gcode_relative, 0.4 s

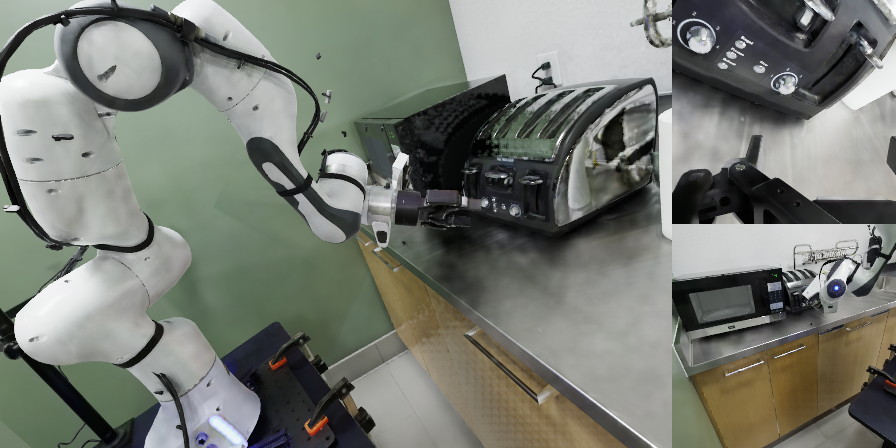R 608 -144 337, 65 -66 -38, -30 -67 68, 88. Camera 129 -585 658, 36 87 -34, 79 -48 -38

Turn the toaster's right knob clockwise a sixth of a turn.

G91 G1 X5.4 Y6.8 Z-2.3 A-1.5 B1.0 C3.2 S87.6
